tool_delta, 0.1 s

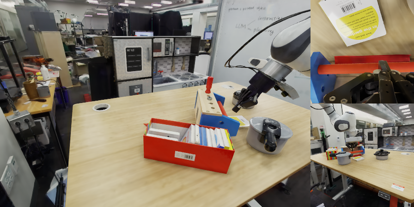R 352 299 559, -41 90 11, -25 0 -97, 1. Camera 392, 1 45 89, 100 -2 0

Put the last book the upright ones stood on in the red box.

R502494526501500500500
